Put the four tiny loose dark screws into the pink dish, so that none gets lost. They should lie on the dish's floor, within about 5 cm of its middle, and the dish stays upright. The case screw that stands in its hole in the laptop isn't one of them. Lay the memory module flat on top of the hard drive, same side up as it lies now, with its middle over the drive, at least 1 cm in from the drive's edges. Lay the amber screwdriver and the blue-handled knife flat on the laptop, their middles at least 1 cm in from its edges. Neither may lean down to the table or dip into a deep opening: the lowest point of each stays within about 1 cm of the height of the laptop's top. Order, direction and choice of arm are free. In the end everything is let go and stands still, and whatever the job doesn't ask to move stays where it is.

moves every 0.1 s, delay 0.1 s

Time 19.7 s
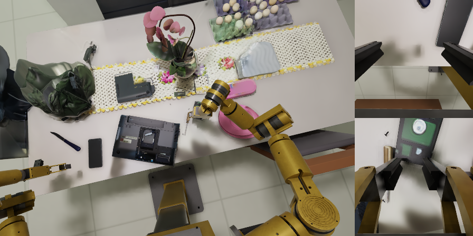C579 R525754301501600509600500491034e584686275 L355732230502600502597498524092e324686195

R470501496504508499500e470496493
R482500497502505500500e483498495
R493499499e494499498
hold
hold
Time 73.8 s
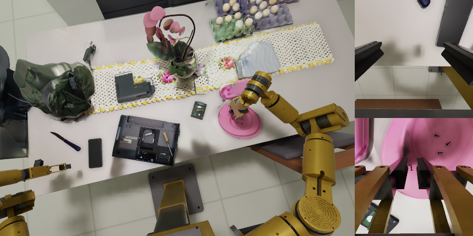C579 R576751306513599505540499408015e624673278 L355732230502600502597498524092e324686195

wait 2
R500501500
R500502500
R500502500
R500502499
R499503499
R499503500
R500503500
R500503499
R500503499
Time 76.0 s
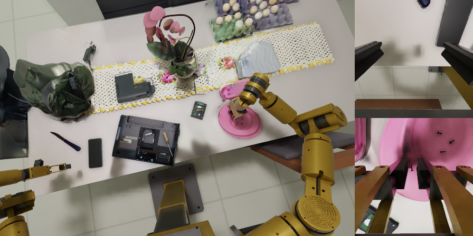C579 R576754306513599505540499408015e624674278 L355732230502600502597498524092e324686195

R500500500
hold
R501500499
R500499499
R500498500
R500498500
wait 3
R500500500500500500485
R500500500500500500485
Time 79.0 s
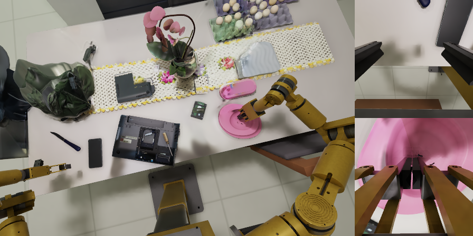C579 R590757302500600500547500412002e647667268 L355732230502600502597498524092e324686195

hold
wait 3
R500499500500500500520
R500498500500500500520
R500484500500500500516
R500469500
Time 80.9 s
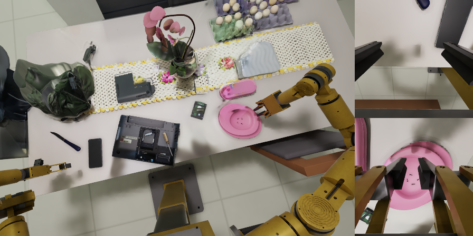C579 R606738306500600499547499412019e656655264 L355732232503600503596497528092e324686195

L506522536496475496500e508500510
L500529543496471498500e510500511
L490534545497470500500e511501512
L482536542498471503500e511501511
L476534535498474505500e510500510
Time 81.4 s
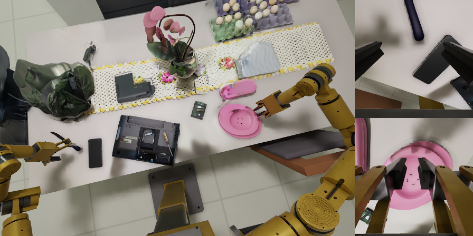C579 R606738306500600499547499412019e656655264 L354746253506600500571495571092e328686199

L476528525499481505500e508500509
L484517514499489503500e505500505
L494507505499496501500e503500503
hold
hold
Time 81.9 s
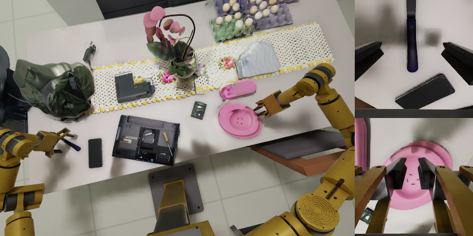C579 R606738306500600499547499412019e656655264 L346756262501600499552500586092e331686202

hold
hold
L500501500500499500460
L500502500500500500460
L499502500500500500460
L499502500500500500475
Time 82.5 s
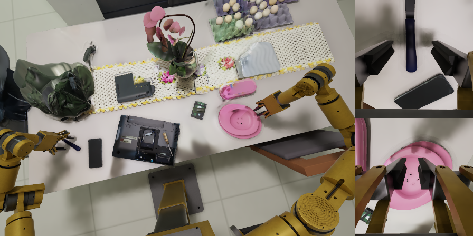C579 R606738306500600499547499412019e656655264 L346756262501600500551500586054e331686202

L499502500500500500492
L499503499
L499503499
L499503499
L500503500
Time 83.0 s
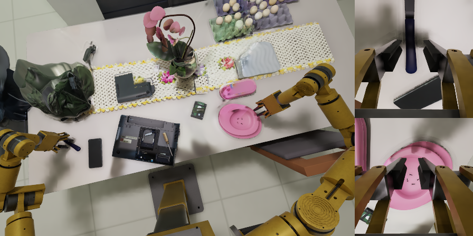C579 R606738306500600499547499412019e656655264 L346757262501600500551500586038e331687202

L499502500
L499502499
L499503499
L499503500
L499502500
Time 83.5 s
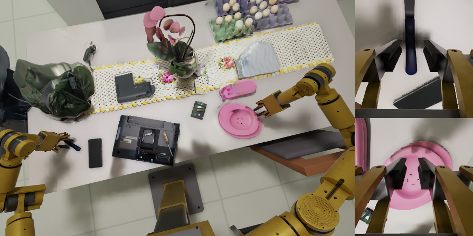C579 R606738306500600499547499412019e656655264 L346758262501600500551500586038e331687202

L499503500
L499503499
L499503499
L499503500
hold
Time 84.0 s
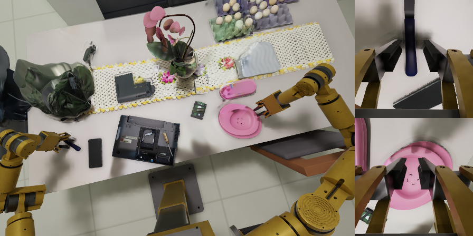C579 R606738306500600499547499412019e656655264 L346759262501600500551500586038e331688201

L500502500
L500502500
L500503499
L500503499
L500503500
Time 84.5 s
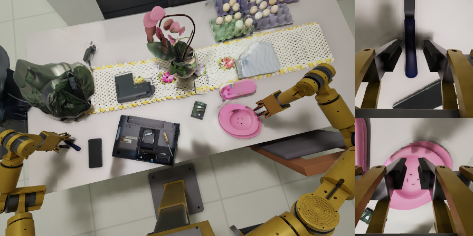C579 R606738306500600499547499412019e656655264 L346760262501600500551500586038e331688201

L499502500
L500502500
L500503500
L500503499
L499503499
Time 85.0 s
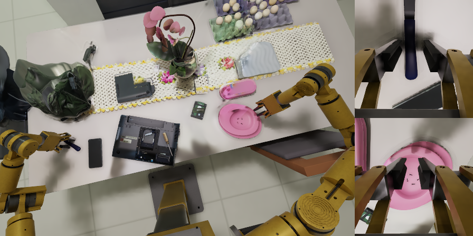C579 R606738306500600499547499412019e656655264 L346762262501600500551500586038e331688201

L499503500
L500500500
L500500500
L500500500
L500499499
L500498499
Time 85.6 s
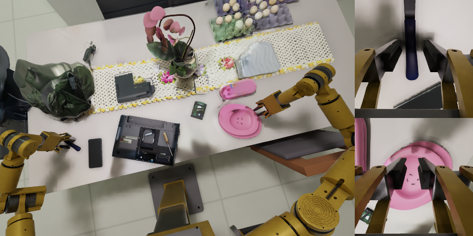C579 R606738306500600499547499412019e656655264 L346762262501600500552500585038e331688200

hold
hold
hold
L500500500500500500463
L500500500500500500463
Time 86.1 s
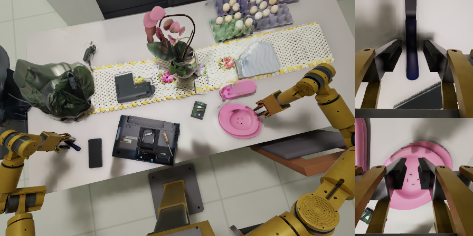C579 R606738306500600499547499412019e656655264 L346762262501600500552500586032e331688200

L500500500500500500475
L500501499500500500483
L500501499500500500483
L500500500500500500483
L500489500
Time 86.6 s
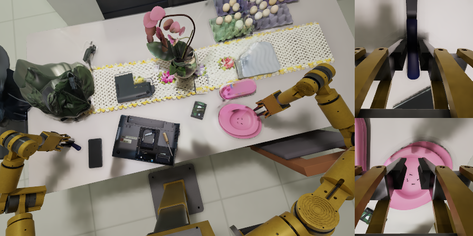C579 R606738306500600499547499412019e656655264 L346761263501600501552499585018e331688201

L500478500
L519471505501508500490
L538468508501516500490
L548467510501520500490
L549467511501520500490
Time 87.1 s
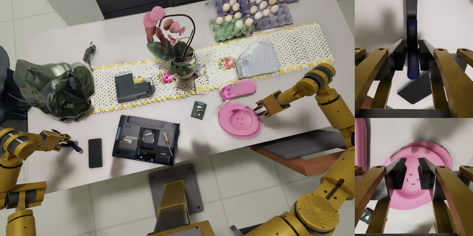C579 R606738306500600499547499412019e656655264 L354750262500600499562501578018e334685206

L529480508501511500490
L510493505501503499490
hold
hold
hold
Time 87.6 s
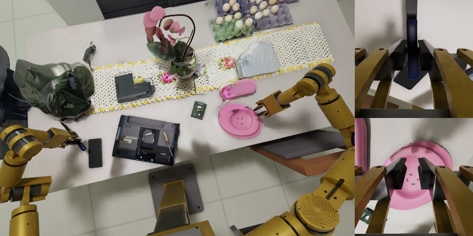C579 R606738306500600499547499412019e656655264 L365743265500600500573500568018e341681214

hold
L510502503499502500490e506499505
L537507510499506499490e522498515
L571511517498511498490e542496526
L597513520498516498490e561492532
L609510518499518499490e573488532
L609507512501518500490e576485526
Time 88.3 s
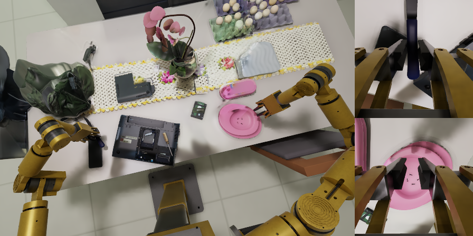C579 R606738306500600499547499412019e656655264 L394748272502600497583500555018e357679222

L599503508502516501490e572483518
L577501504503513502490e560483510
L548499501502508502490e538489504
L520499500501503501490e517495501
L505499500
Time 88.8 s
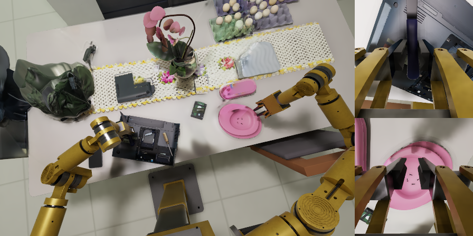C579 R606738306500600499547499412019e656655264 L432750275500600500593500536018e386673230

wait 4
L500501500
L501502500
L500502500
L500502500
L500503500
L501503500
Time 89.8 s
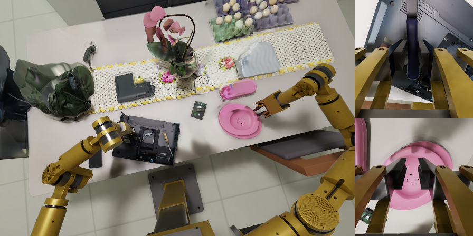C579 R606738306500600499547499412019e656655264 L433750275500600500593500536018e387673230

L501503500
L500502499
L500502499
L501503500
L500503500
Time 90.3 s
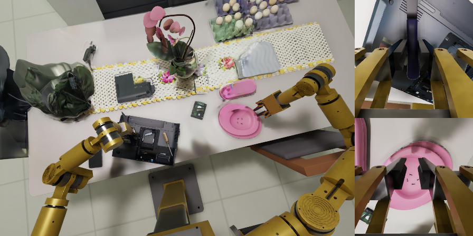C579 R606738306500600499547499412019e656655264 L433752275500600500593500536018e387673230

L500502500
L500502500
L500502500
L500502500
L500502500
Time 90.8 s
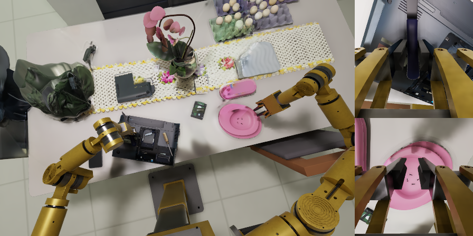C579 R606738306500600499547499412019e656655264 L434752275500600500593500536018e387674229

L500502500
L500500500
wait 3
L500499500500500500520
L500500500500500500520
L500500500500500500518
hold
hold
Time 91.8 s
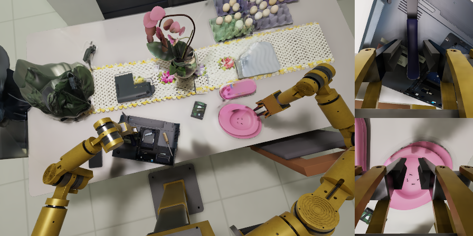C579 R606738306500600499547499412019e656655264 L434753275500600500593500536036e386674229

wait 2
L500485500
L500470500
L485467499
L470470495
L461473493
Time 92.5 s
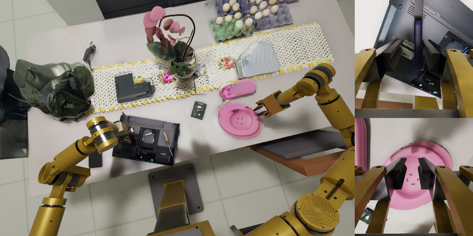C579 R606738306500600499547499412019e656655264 L429743273499600499594501535037e384670231

L461473493
L477484497
L493495501
hold
hold
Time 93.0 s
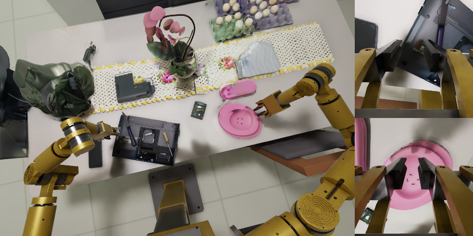C579 R606738306500600499547499412019e656655264 L416735271499600500593501536037e373669231

hold
hold
hold
hold
hold
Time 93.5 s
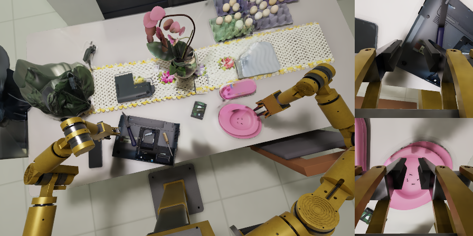C579 R606738306500600499547499412019e656655264 L416735271500600500593501536037e373669231

hold
hold
hold
hold
hold
